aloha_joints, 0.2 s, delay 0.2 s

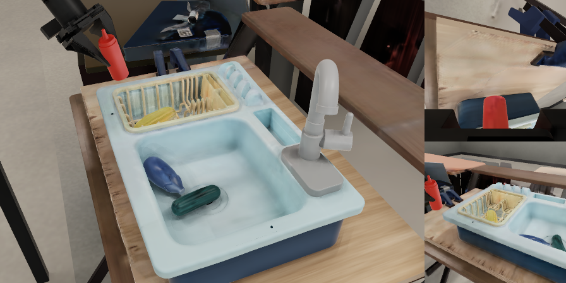R joints 50 115 88 -66 37 -56, 322 176 99, 43 -43 -80, 89 36 28, 29. Camera 240 -541 460, 28 72 -63, 93 -37 -1
[0.867, 2.015, 1.532, -1.148, 0.646, -0.985, 0.40]

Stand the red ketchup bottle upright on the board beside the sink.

[0.886, 2.050, 1.451, -1.175, 0.627, -1.190, 0.00]
